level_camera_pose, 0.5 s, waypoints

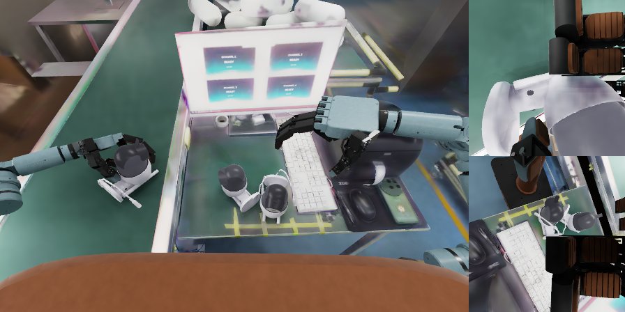R 189 417 326, 1 99 -17, 68 -13 -72, 123, tips -78 -50 122, -114 -187 106, -92 -203 100, -14 -81 60, 5 -91 51. L -297 515 356, 37 70 -61, 54 37 75, 82, tips -68 65 112, -94 165 114, -68 172 112, -12 82 61, 8 91 52. Base. Camera 692, -1 79 62, 100 1 0
R547604331501599483568487428123t500500500i500500500m500500500r500500500l500500500 L426629339537570439554537575082t500500500i500500500m500500500r500500500l500500500 B500500500

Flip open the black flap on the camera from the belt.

R549605332501599483568487428123t500499500 L426629339537570439554537575036t499500500i500501500
